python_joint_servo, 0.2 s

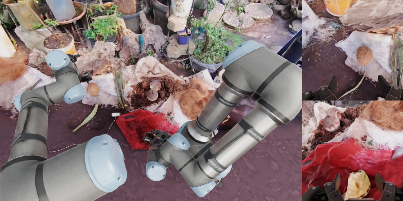R joints 34 -69 -154 -84 55 160, 193 -70 58, 75 -10 -66, -32 -92 -23, 77. L joints -65 -68 -131 -48 88 4, 429 341 223, 37 13 -92, 34 -94 0, 87. Camera -176 -25 942, 56 -2 -83, -4 -100 -1
right.servo_j([0.587, -1.206, -2.680, -1.461, 0.961, 2.786])
right.gripper.move(0.077)
left.servo_j([-1.131, -1.180, -2.288, -0.844, 1.536, 0.076])
left.gripper.move(0.087)

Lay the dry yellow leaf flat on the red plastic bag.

right.servo_j([0.614, -1.039, -2.560, -1.762, 0.977, 2.813])
